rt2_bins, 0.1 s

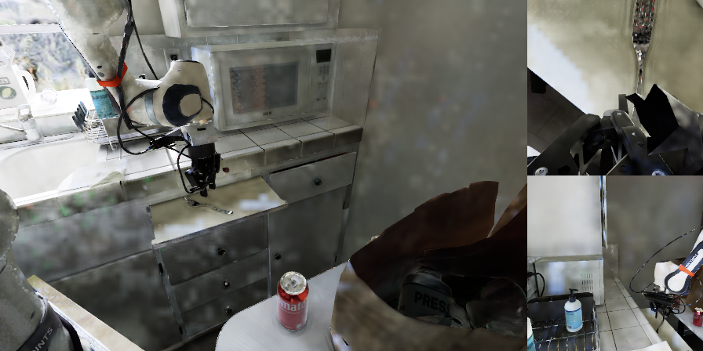R 482 49 170, 0 0 -100, 100 10 0, 40. Camera 1 -410 576, 76 42 -50, 47 -88 -3

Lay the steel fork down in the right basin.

0 128 128 122 128 128 128 139
